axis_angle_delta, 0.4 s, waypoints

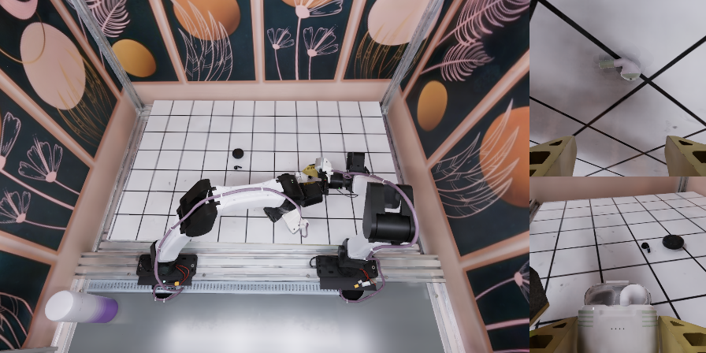R 276 -167 120, 20 96 -21, 98 -21 -1, 45. L 186 -78 70, 29 13 -95, -62 78 -8, 49. Camera -186 -53 947, 49 2 -87, 1 -100 -2

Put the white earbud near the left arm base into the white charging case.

right position: 0.0 0.0 0.0; rotation: 0.09 0.98 0.16 0.2; gripper: 3.1
left position: -0.4 -0.5 -1.8; rotation: 0.82 -0.33 -0.46 9.6; gripper: 5.1
